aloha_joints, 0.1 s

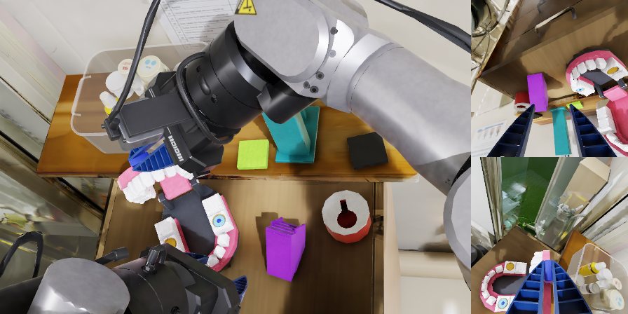R joints -100 -38 78 -60 30 -63 -10, 420 131 158, -22 80 -56, 81 47 36, 10. L joints -120 54 -91 -141 -107 -71 -8, 308 32 85, 47 -12 -88, 37 93 7, 50. Camera 151 -195 717, 42 31 -85, 14 -95 -28
[-2.091, 0.945, -1.580, -2.459, -1.863, -1.235, -0.131, 0.49, -1.738, -0.663, 1.362, -1.048, 0.528, -1.095, -0.181, 0.10]

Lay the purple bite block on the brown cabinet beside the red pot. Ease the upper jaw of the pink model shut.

[-2.092, 1.039, -1.501, -2.476, -1.748, -1.250, 0.002, 0.50, -1.699, -0.754, 1.354, -1.230, 0.550, -0.977, -0.198, 0.00]
